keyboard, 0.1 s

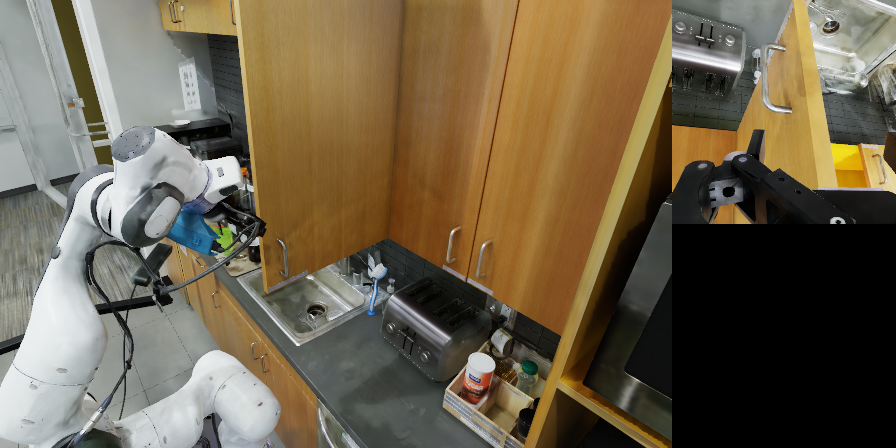R -196 414 778, 30 73 61, -85 -8 52, 87. Camera 1096, 0 46 89, 100 0 0

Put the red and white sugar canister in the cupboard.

> d10 f4 s4 q1
